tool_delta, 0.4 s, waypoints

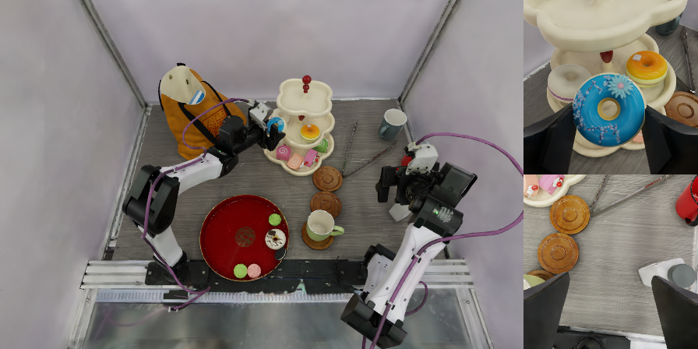R 337 709 371, -7 58 82, 100 0 8, 86. L 16 743 609, 75 12 65, 65 1 -76, 63. Camera 963, -4 86 50, 100 4 0

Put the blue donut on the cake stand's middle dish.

R500500500500500500501 L489496542510490498493
